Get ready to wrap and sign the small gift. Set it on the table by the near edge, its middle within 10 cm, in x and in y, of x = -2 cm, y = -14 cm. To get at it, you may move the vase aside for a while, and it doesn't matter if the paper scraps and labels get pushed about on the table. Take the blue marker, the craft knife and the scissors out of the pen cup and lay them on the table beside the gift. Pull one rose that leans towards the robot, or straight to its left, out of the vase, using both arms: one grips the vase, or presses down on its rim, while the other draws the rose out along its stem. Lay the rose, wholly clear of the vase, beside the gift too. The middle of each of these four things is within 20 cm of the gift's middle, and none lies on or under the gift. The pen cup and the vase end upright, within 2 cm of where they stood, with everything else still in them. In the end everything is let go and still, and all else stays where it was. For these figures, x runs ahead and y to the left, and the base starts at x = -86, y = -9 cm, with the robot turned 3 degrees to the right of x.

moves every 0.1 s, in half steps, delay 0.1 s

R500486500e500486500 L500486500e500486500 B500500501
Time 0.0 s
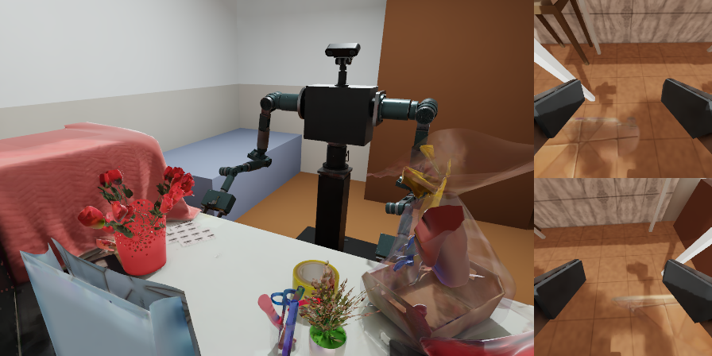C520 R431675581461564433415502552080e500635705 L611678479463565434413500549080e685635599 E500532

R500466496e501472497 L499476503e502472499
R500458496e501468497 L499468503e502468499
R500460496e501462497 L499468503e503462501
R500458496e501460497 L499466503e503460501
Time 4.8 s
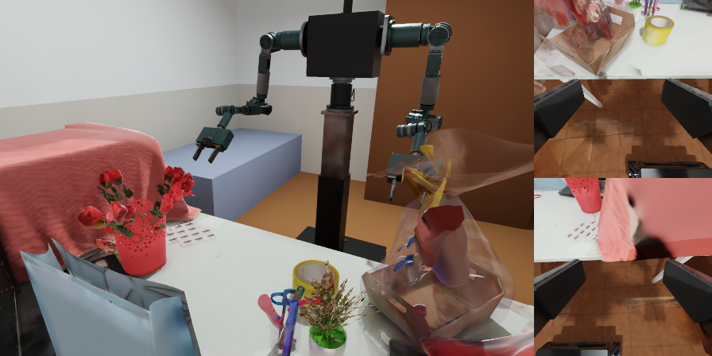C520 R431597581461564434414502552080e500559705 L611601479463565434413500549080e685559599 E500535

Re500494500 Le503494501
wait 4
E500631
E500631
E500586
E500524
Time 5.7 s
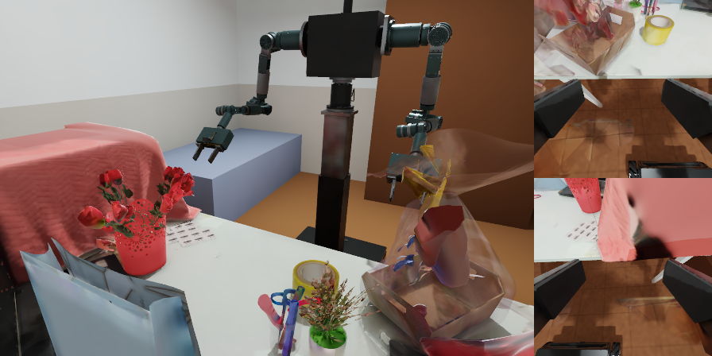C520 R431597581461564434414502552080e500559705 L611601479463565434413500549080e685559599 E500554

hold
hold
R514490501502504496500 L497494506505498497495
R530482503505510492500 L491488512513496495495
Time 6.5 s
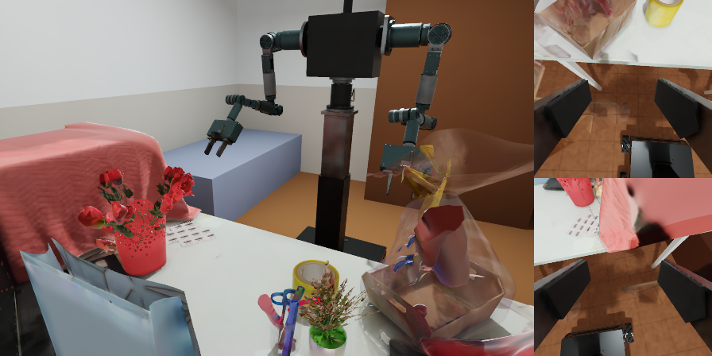C520 R445590584459574448426506567066e517558693 L607597486475583449409498542060e673558591 E500558

R616436504514536473485e568468423 L455448534541484483483e416466408
R615432502513536474488e538470431 L457452530538486485487e432458408
R606436503514532476487 L467460522528490488488
R596440501513530478489 L475468517523492491491
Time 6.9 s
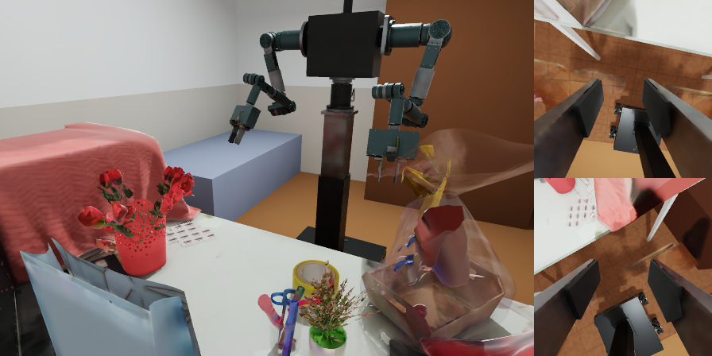C520 R468578587462587470449508586045e532552676 L599588494491597476405499530037e655552574 E500558

R580452502510524482490e507476452 L479476512516494495494e481474456
R569458499507520484493e480490466 L486484508510496497500e502482460
R541470499505512492495 L495492503
R525482499502508496500 L499496498
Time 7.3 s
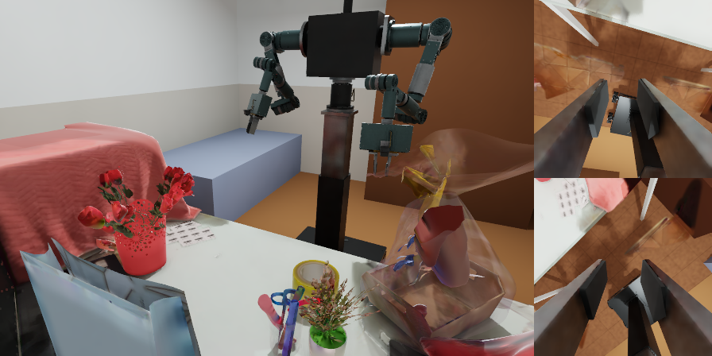C520 R484568588469594483467507594033e535547666 L595584498495599487404499526029e650547566 E500558

R513490502e478502494
R502496499e474508499 Le512498488
R496498498 Le512498488
R500500500
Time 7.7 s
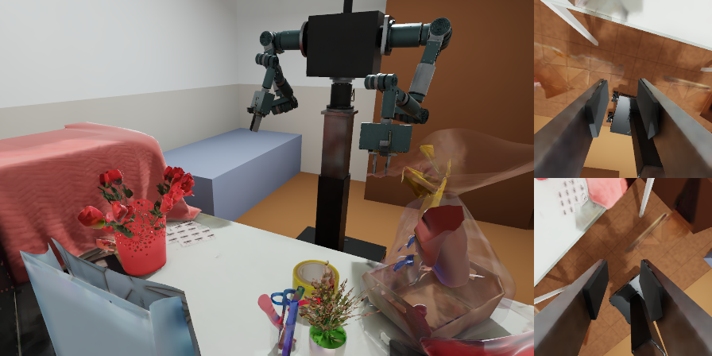C520 R487566588470594484469506595031e533547664 L595584498496599487404499526029e651547565 E500558

hold
hold
hold
B505500500
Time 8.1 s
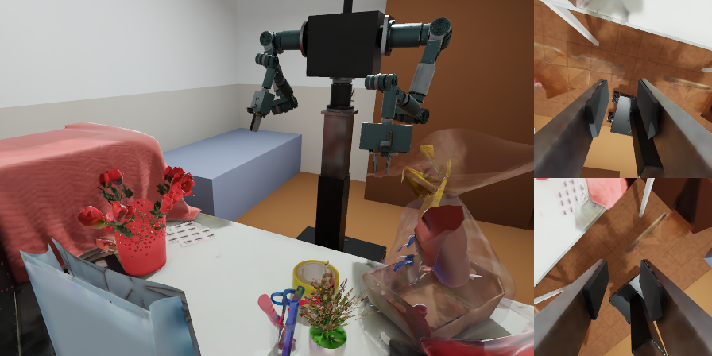C520 R487566587470594484469506595031e533547664 L595584498496599487404499527029e651547564 E500558

B510500500
B515499500
B518499500
B519499500
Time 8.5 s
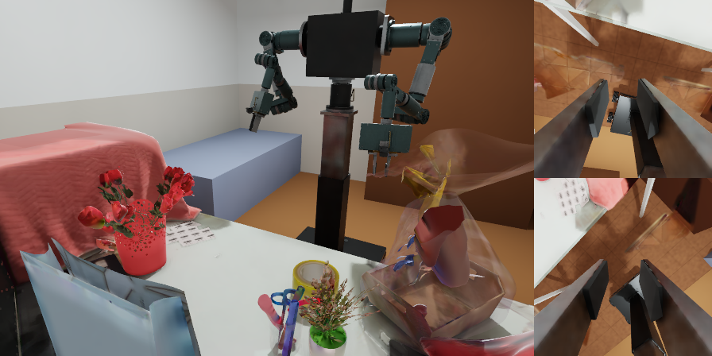C520 R486566586470594484469506595031e532547662 L594584496496599487404499527029e650547562 E500558

B520498500
B520498500
B520498500
B519498500
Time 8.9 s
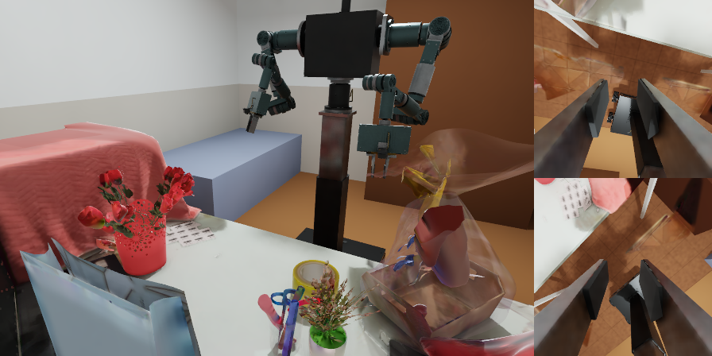C520 R483566581470594484469506595031e529547658 L591584492496599487404499527029e648547558 E500558

B519498500
B519498500
B519498500
B519498500
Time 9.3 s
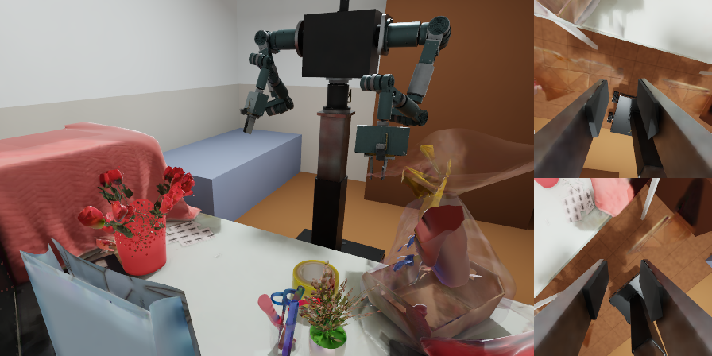C520 R481566577470594484469506595031e526547654 L588584487496599487404499527029e645547554 E500558

B519498500
B519498500
B520498500
B520498500
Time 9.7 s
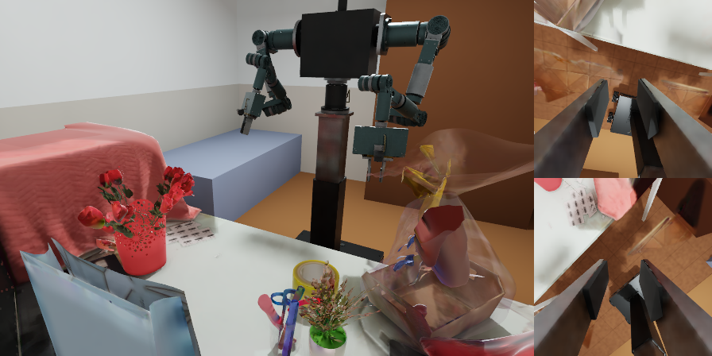C520 R478566573470594484469506595031e524547650 L586584483496599487404499527029e642547550 E500558

B520497500
B519497500
B519497500
B519498500
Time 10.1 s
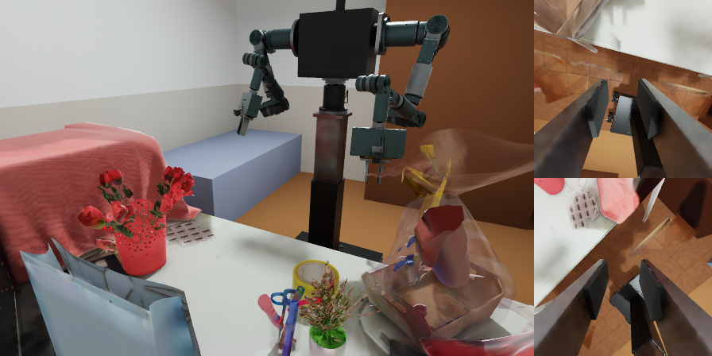C520 R475566569470594484469506595031e521547645 L583584479496599487404499527029e639547545 E500558

B519498500
B519498500
B519498500
B519498500
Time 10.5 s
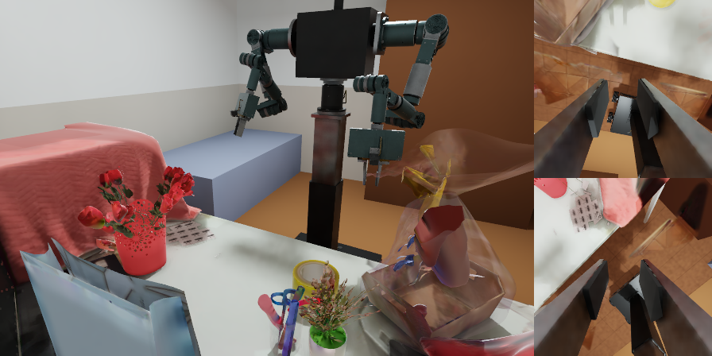C520 R472566565470594484469506595031e518547641 L580584475496599487404499527029e636547541 E500558

B520498500
B520498500
B520498500
B519498500
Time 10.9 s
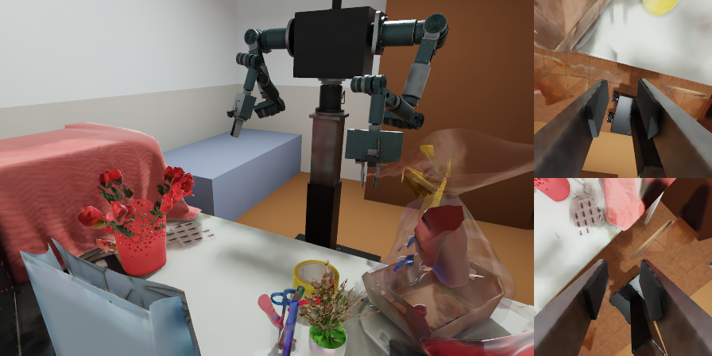C520 R469566561470594484469506595031e515547637 L577584471496599487404499527029e633547537 E500558

B519498500
B519498500
B519498500
B519498500
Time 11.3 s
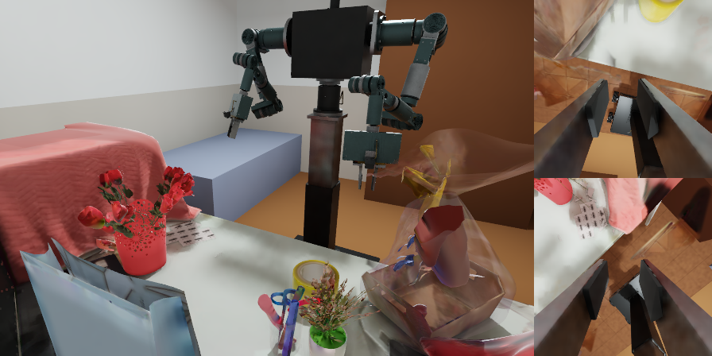C520 R466566556470594484469506595031e512547633 L574584466496599487404499527029e630547533 E500558

B519498500
B519498500
B520498500
B520498500
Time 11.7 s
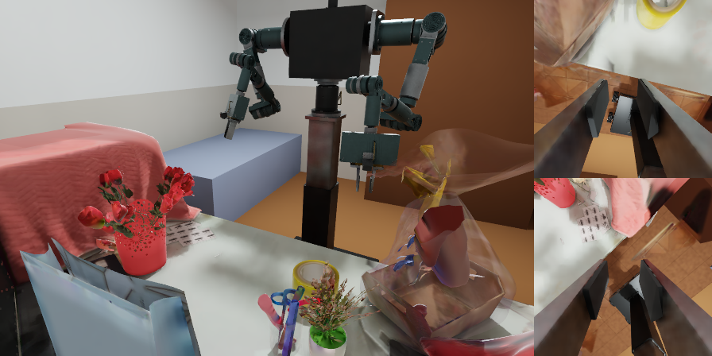C520 R463566552470594484469506595031e509547629 L571584462496599487404499527029e627547529 E500558

B520498500
B519498500
B519497500
B519497500
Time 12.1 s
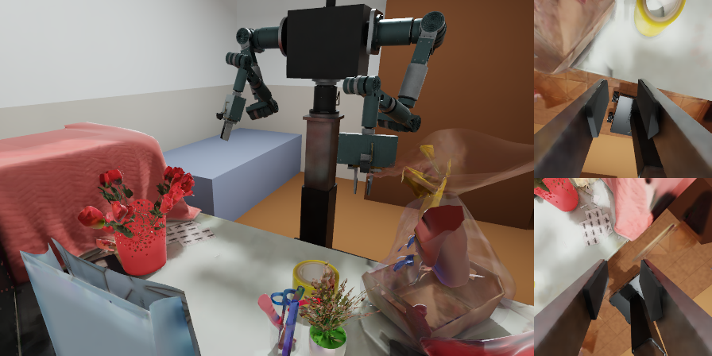C520 R460566548470594484469506595031e506547624 L568584458496599487404499527029e625547525 E500558

B519497500
B520498500
B520498500
B520498500
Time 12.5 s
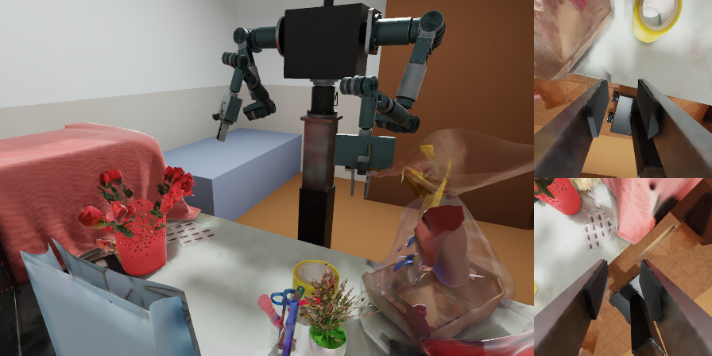C520 R457566544470594484469506595031e503547620 L565584454496599487404499527029e622547520 E500558

B519498500
B519498500
B519498500
B519498500
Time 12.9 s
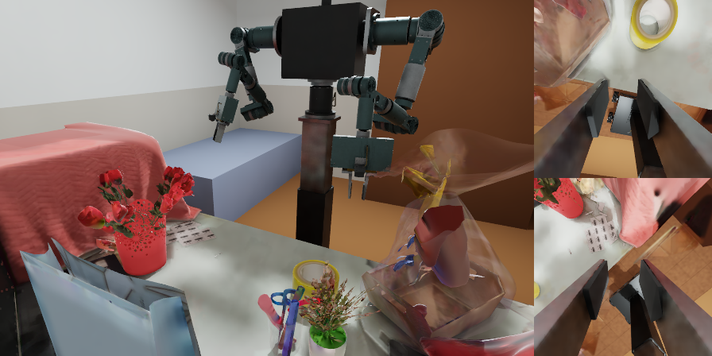C520 R455566540470594484469506595031e501547616 L562584450496599487404499527029e619547516 E500558

B519498500
B519498500
B519498500
B519498500
